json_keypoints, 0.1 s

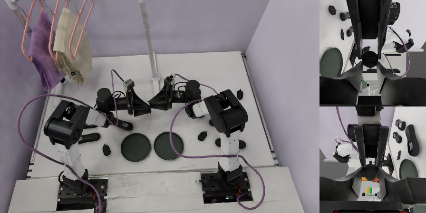R 320 -5 167, 7 100 1, 1 1 -100, 33. L 295 13 167, 6 -100 1, 0 1 100, 32. Camera -166 -26 967, 50 -1 -86, -5 -100 -1
{"right": {"points": [311.3, -124.9, 165.4, 319.7, -5.5, 193.2, 320.2, -5.0, 140.1]}, "left": {"points": [287.6, 132.7, 166.0, 295.2, 13.1, 192.6, 295.3, 12.8, 140.6]}}

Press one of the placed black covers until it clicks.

{"right": {"points": [311.3, -124.9, 165.6, 319.7, -5.4, 188.2, 320.1, -5.0, 145.1]}, "left": {"points": [287.4, 132.7, 166.0, 295.2, 13.1, 189.1, 295.3, 12.9, 144.2]}}
